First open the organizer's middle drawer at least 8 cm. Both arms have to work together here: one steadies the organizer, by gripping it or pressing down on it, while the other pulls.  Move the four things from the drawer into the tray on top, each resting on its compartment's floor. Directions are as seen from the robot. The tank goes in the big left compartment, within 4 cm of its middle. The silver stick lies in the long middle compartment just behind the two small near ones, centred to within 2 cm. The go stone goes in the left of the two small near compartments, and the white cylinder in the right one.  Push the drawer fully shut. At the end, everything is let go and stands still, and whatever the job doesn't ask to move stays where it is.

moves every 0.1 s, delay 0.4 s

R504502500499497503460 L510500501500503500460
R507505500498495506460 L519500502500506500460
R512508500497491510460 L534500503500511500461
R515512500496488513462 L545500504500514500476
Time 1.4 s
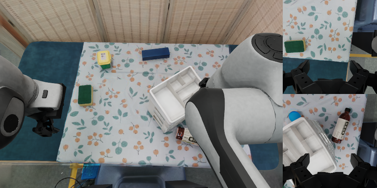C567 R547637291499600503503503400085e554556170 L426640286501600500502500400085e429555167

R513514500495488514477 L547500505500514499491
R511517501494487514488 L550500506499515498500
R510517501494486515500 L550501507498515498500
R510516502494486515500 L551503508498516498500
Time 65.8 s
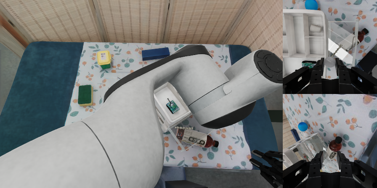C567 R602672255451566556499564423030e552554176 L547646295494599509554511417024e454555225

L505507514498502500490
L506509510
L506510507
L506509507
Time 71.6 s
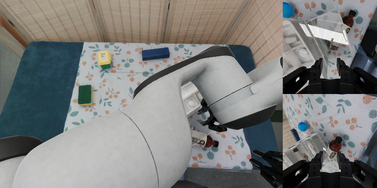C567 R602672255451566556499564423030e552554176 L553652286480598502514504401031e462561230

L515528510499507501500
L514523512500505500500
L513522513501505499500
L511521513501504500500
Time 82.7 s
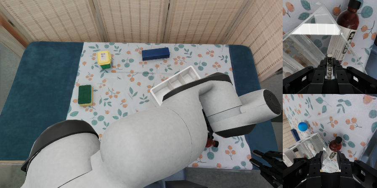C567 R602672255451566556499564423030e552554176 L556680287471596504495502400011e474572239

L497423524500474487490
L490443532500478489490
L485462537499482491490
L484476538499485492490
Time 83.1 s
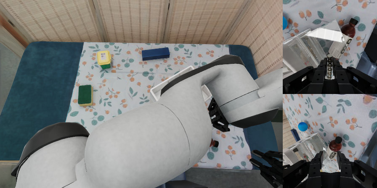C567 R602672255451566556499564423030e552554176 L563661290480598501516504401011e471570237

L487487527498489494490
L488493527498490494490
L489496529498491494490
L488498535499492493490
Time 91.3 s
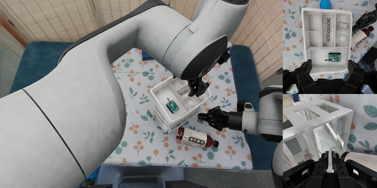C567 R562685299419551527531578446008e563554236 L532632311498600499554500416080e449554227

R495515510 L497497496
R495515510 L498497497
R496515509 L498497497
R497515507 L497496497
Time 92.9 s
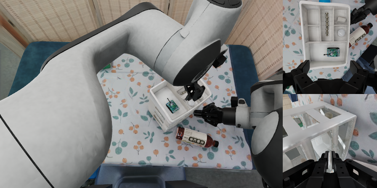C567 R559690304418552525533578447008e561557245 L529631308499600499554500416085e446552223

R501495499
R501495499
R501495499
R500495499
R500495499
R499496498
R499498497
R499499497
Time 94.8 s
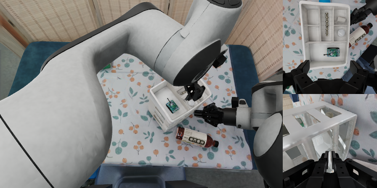C567 R559689304418551526532579448008e562556243 L529631308499600499554500416085e446552223

R534462478
R526467483500502502540
R518474487500502502540
R508484493499501501540
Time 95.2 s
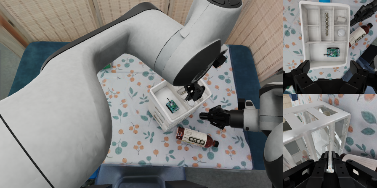C567 R566685299418552524535578448008e564555239 L529631308499600499554500416085e446552223

R501493497498500501540
R497497499497500501540
R497500500497500501538
R497500500497500501526
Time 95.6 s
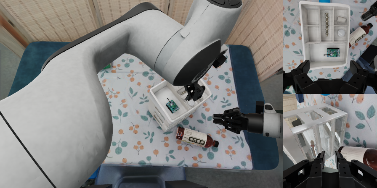C567 R575676294418551527533579449028e567552229 L529631308500600499554500416085e446552223

R498500501497500501514
R498500501
R499500501
hold
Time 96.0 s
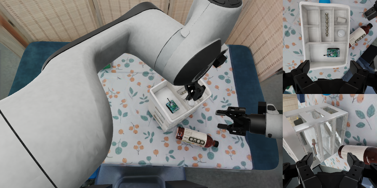C567 R576675293418551527533580449077e567551226 L529631308500600499554500416085e446552223

hold
hold
R501500502
R502500501
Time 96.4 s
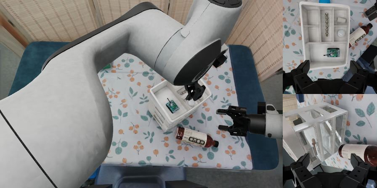C567 R575675293418551526532579448085e567551227 L529631308500600499554500416085e446552223

R502500501
hold
hold
hold
hold
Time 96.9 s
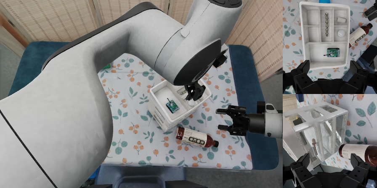C567 R575675293418551526532579447085e567551227 L529631308500600499554500416085e446552223

hold
hold
hold
hold
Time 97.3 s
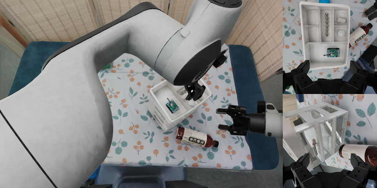C567 R575675293418551526532579447085e567551227 L529631308500600499554500416085e446552223

hold
hold
hold
hold
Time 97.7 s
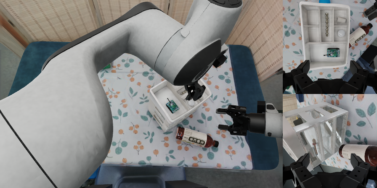C567 R575675293418551526532579447085e567551227 L529631308500600499554500416085e446552223

hold
hold
hold
hold
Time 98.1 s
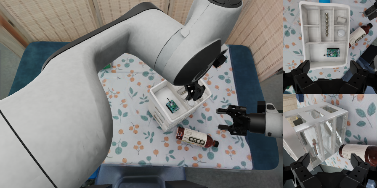C567 R575675293418551526532579447085e567551227 L529631308500600499554500416085e446552223

done
